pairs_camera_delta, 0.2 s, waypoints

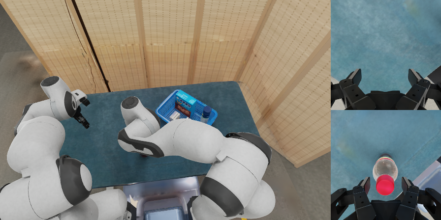R -136 154 1001, 1 56 83, 76 54 -37, 58. L -449 67 1007, 1 55 83, 78 52 -36, 85. Camera 1148, -1 -55 -83

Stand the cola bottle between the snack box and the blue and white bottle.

R: position x=+0 y=+0 z=+0 rotation rx=+0.1 ry=+0.1 rz=-0.1 grip=-40 | L: position x=+0 y=+0 z=+0
